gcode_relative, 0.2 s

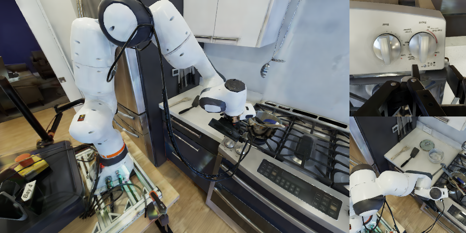R 533 -290 128, 37 3 -93, -1 100 2, 39. Camera -38 -511 634, 51 63 -58, 77 -64 -2

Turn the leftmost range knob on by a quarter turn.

G91 G1 X-0.2 Y0.1 Z0.3 A0.0 B0.0 C0.0 S39.4
